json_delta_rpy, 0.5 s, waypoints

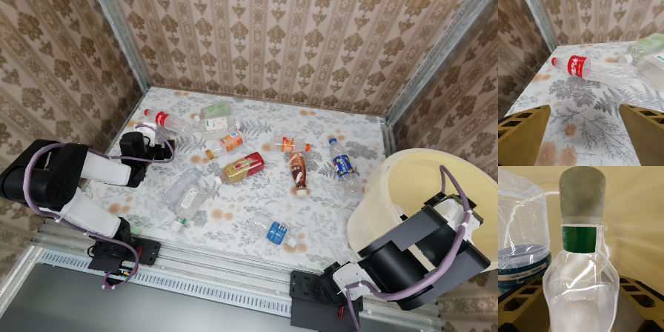R 157 -497 59, -1 -6 -100, -71 -71 5, 57. L 377 348 73, 88 19 -43, 17 -98 -10, 94. Camera -92 -100 751, 53 10 -84, 19 -98 0

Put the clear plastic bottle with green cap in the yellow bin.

{"right": {"position": {"x": -2.0, "y": -0.9, "z": -16.5}, "rotation": {"roll": 0.9, "pitch": 0.2, "yaw": 0.1}, "grip": 0.76}, "left": {"position": {"x": 0.1, "y": 0.1, "z": 0.3}}}
